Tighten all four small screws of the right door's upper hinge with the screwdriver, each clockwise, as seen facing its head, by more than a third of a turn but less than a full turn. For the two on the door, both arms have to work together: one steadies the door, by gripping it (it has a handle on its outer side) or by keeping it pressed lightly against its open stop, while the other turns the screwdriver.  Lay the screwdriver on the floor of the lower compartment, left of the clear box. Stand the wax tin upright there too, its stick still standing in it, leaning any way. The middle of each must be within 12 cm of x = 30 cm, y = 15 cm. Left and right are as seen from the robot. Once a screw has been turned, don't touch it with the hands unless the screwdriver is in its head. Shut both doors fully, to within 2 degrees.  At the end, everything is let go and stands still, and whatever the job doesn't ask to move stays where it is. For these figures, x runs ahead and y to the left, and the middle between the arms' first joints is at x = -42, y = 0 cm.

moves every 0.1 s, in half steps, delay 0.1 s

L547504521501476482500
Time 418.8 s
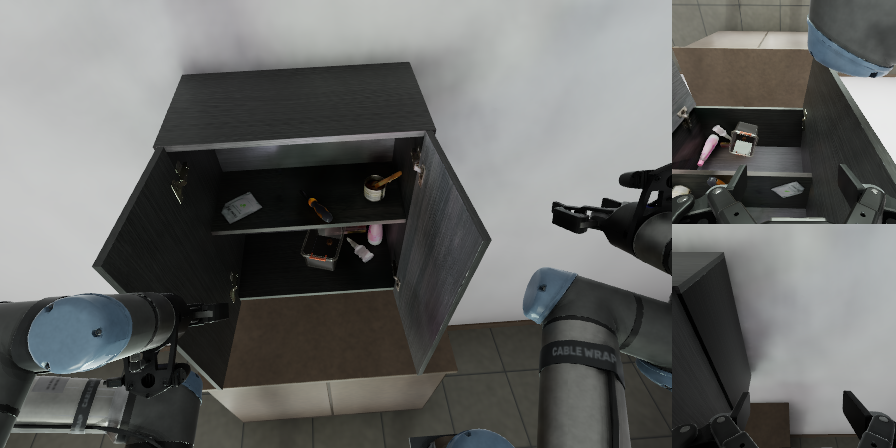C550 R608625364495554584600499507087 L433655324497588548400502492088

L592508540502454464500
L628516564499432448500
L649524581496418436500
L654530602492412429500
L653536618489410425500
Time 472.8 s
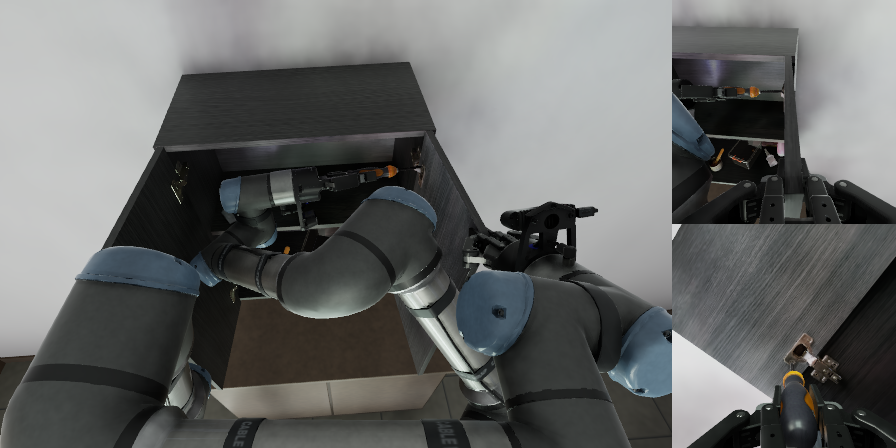C550 R519638398599497516488556582030 L558623346486553584599500517017

R502502502607498517490
R502502502607498517490
R502502502607498517490
R502500502607498517490
R502500502605496519490
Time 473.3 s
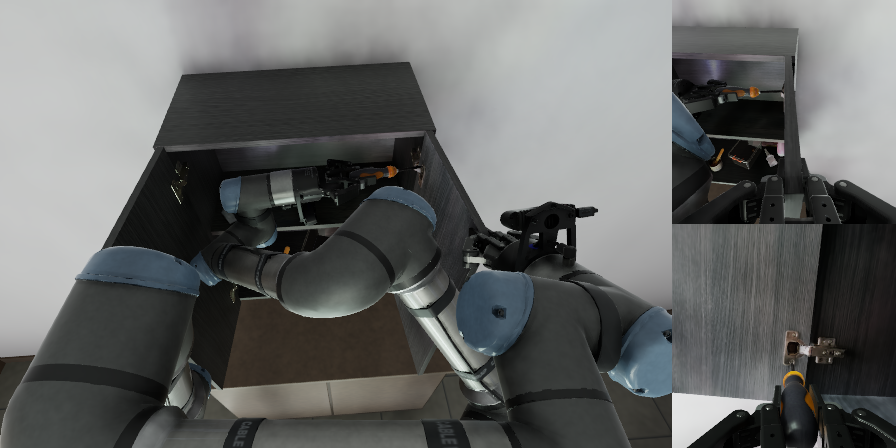C550 R519639398599497516484504599030 L558623346486553584599500517017

R502500502605496519490
R504498504605496519490
R504498504607496519490
R502498504607498519490
R502498502607498519490
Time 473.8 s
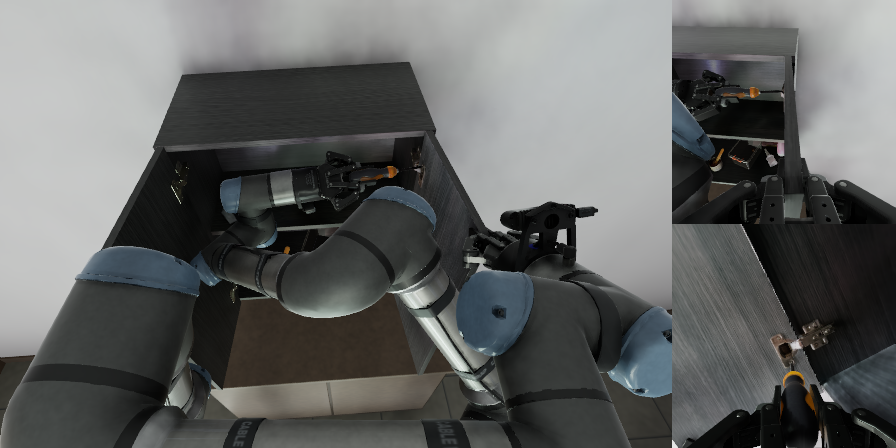C550 R519639399599497516485451586030 L558623346486553584599500517017

R502496502607498519490
R502498502607498519490
R502498502581498513490
R502498502556500509490
R502498502532500506490
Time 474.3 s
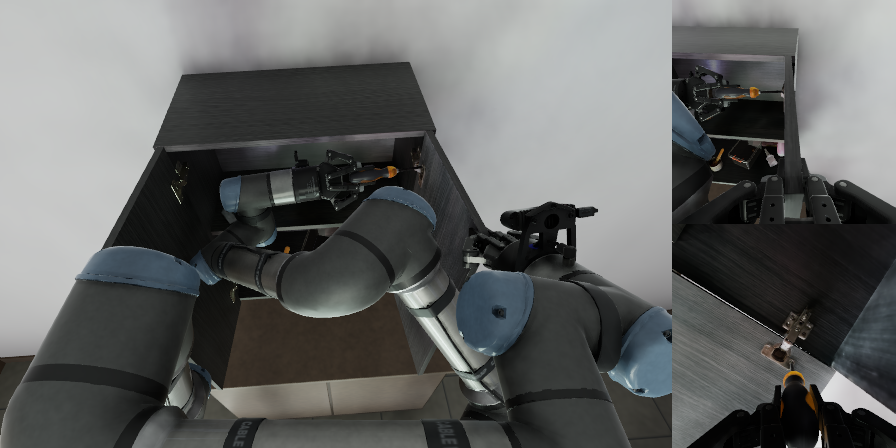C550 R519638399599497516490414550030 L558623346486553584599500517017

R502498500518500503490
R504498500510500503490
R504500500506500500490
hold
hold
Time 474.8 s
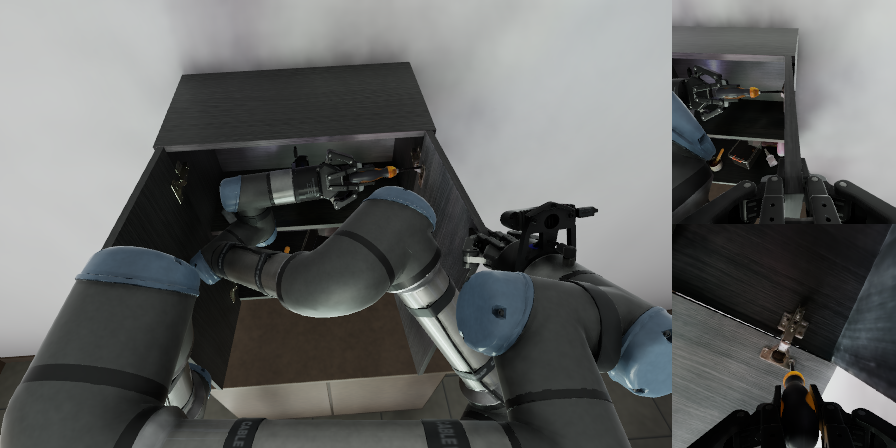C550 R519638399599497516491409541030 L558623346486553584599500517017

hold
R502498500
hold
R500498500
R494498500
R486498499
R480500495456498493490
R476504493409494484490
R474510496365492476490
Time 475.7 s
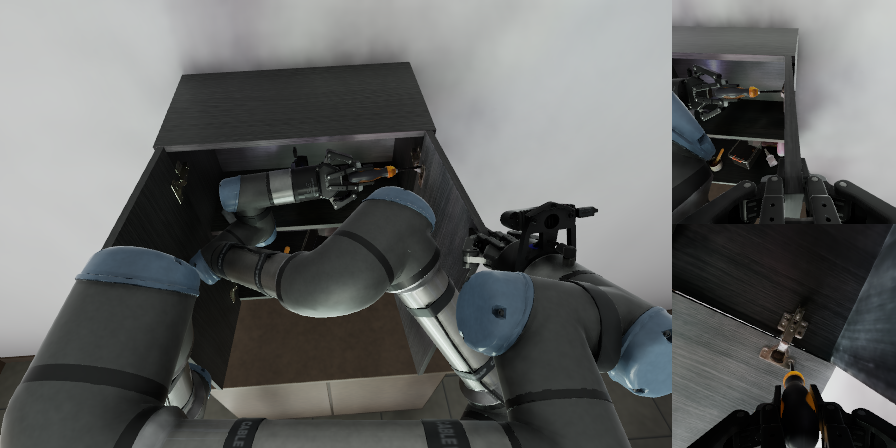C550 R518638399599497516490412546030 L558623346486553584599500517017

R478516503338492470490
R481520515322492465490
R484524527316494461490
R487532543310496458490
R488540557304498454490
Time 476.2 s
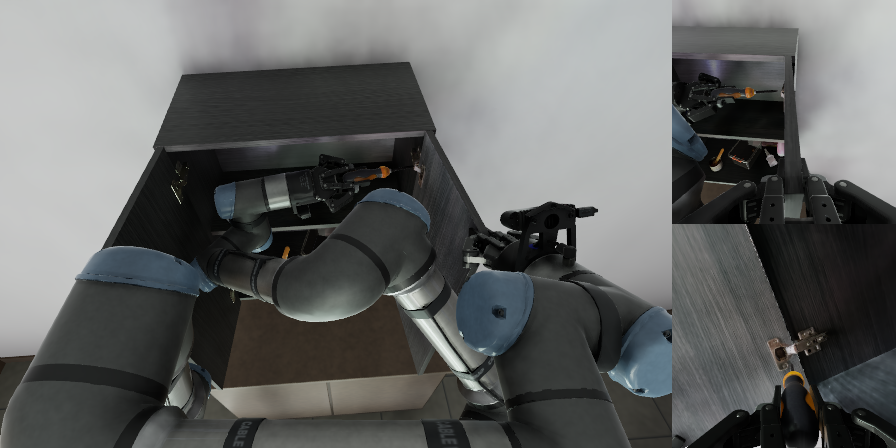C550 R515641400598497522478473594030 L558623346486553584599500517017

R492540564298502453490
R498540568293506451490
R504532564287508451490
R512526559283512450490
R519518551275516452490
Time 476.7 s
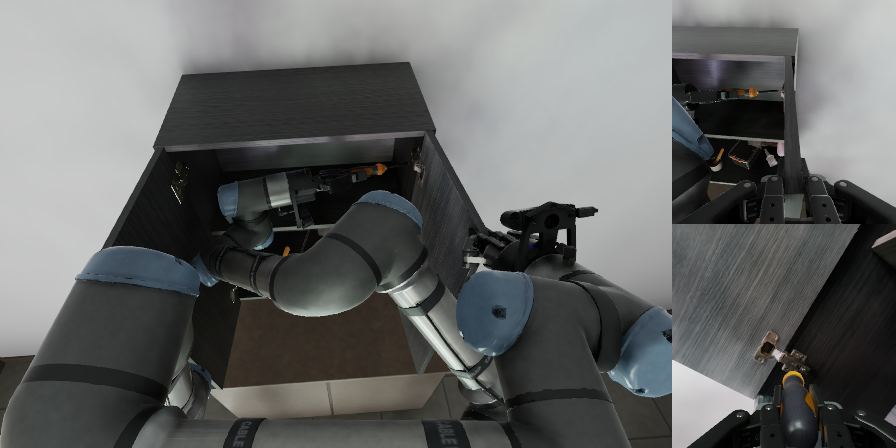C550 R514646408597497523483559579030 L558623346486553584599500517017

R525510546268518454490
R524506540272520458490
R522502535276522462490
R518500529306522468490
R515498523337518474490
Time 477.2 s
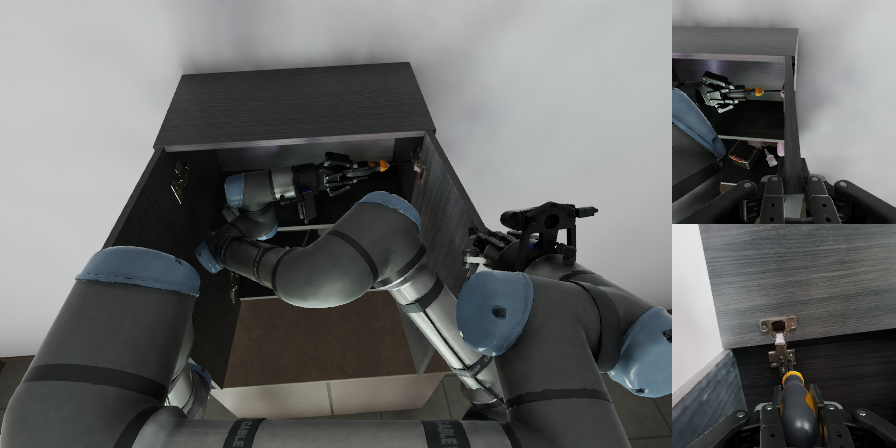C550 R517647413598498519502600503030 L558623346486553584599500517017

R509498517379514482490
R505498510419510489490
R502498506456506493490
R500498502480504497490
R500498500492502500490
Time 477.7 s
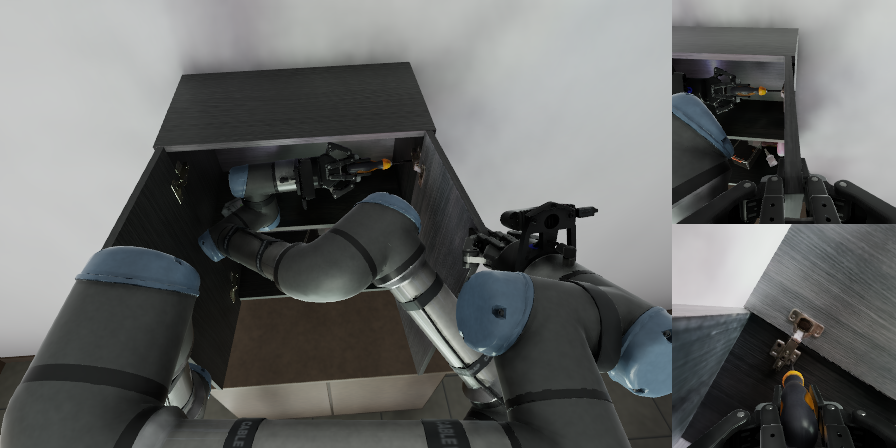C550 R518647416599498513509584446030 L558623346486553584599500517017

hold
hold
hold
hold
hold
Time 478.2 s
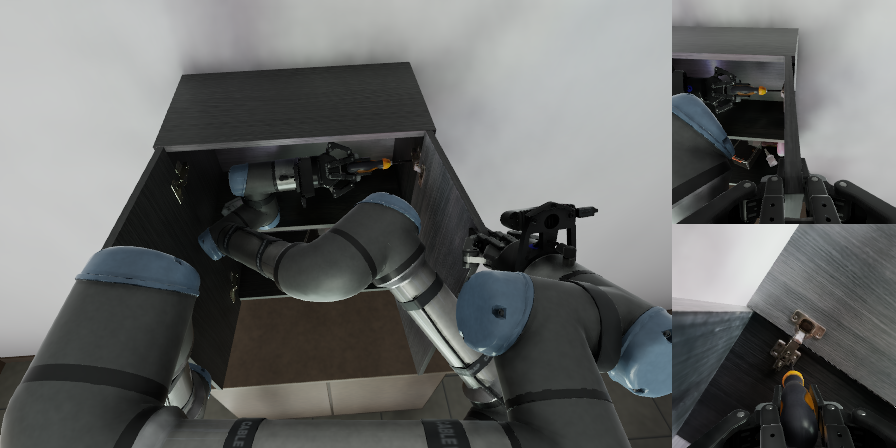C550 R518647416599498512509582444030 L558623346486553584599500517017

hold
R502502500
R504500500
R506500500
R508500502
R510498503
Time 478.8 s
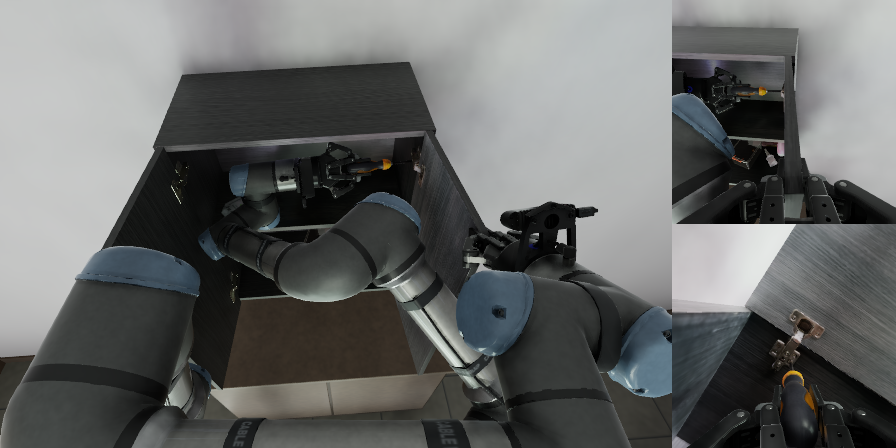C550 R518647416599498512508583444030 L558623346486553584599500517017

R510498503
R510498503
R508498502
R508498500524500503490
R506498500548498505490
